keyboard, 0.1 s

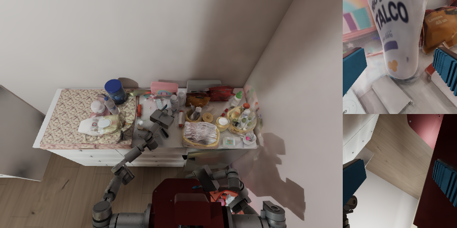R 99 1135 123, -69 72 -8, 50 38 -78, 74. L -29 1046 615, 48 28 83, 87 0 -50, 74. Camera 1128, -2 88 48, 100 2 0

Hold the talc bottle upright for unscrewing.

L> d3 w5
